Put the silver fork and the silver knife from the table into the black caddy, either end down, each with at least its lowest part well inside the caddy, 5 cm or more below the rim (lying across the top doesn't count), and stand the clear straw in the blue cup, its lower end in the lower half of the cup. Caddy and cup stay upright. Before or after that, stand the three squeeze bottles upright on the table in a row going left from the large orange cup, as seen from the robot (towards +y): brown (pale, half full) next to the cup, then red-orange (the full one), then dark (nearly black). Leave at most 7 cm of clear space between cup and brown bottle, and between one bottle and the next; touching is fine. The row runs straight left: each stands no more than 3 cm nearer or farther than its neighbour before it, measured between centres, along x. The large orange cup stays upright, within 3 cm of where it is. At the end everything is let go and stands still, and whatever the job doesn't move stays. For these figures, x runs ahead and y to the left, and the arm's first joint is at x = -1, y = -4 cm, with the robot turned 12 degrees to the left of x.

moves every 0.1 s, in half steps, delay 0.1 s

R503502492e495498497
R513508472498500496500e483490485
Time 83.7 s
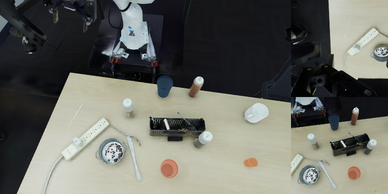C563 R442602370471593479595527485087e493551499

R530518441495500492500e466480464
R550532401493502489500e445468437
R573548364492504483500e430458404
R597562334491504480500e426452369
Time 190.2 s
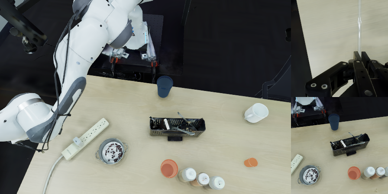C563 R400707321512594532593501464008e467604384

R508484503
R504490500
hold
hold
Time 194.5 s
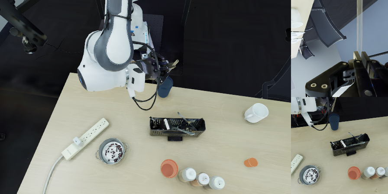C563 R532637361585533540472465589008e488547430

R505486496495506490492
R505488496495506490492
R504490498495504492492
R503492499499504494492
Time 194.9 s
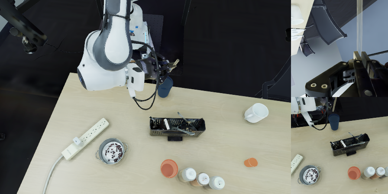C563 R532637361587531538472467590008e488547430

R502494501
hold
hold
hold
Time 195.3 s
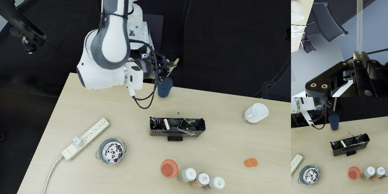C563 R532636361588530537473468591008e487547431

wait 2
R499526497
R499550497
R499574497
R499594494
R496604491
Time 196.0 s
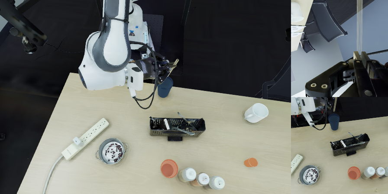C563 R533639362588529537472468591008e488548429

R496608491
R495608492
R495606497
R496604500
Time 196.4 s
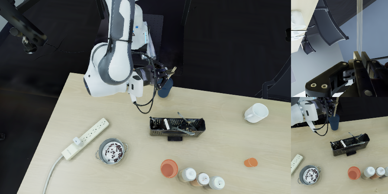C563 R532652363588529537472468591008e492552422

R497602501
R497578498
R497572498
R495566497
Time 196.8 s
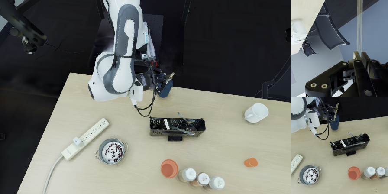C563 R532664365588529537472468590008e495556415

R495562497
R496554495
R496550495
R497546493
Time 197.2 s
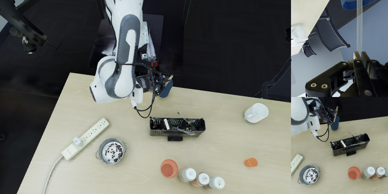C563 R532670366588529537472468591008e497559412

R495542492
R495540492
R495538492
R496540491
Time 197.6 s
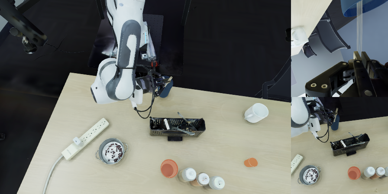C563 R532673366588529537472468591008e497560410

R498540492
R496534491
R496530491
R497524489
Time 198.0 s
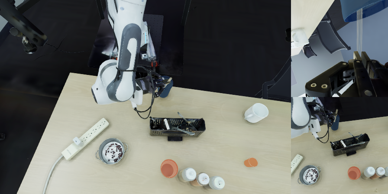C563 R532675367588529537473468591008e498561409

R497522486
R499520487
R497520486
R497518489
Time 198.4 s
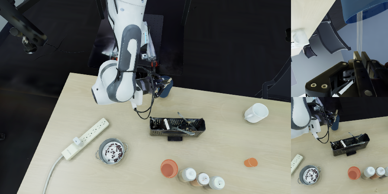C563 R532676366588529537473468591008e498562408

R497514493
R499508497
hold
hold
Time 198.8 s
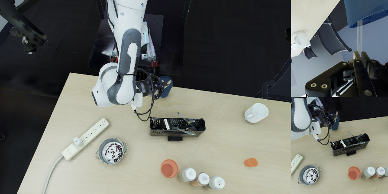C563 R531678365588530537473468591008e498563406

R500496500
R499496502
R499496502
R499496502
R499496502
R499496502
R499496502
R499496502
R499496502500500500534
R499496502500500500534
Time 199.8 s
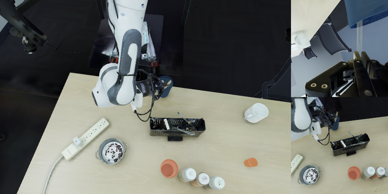C563 R531679365588530537472468591008e498564406

R499496502500500500533
R499496502500500500524
R499496502500500500514
R501496503500500500505
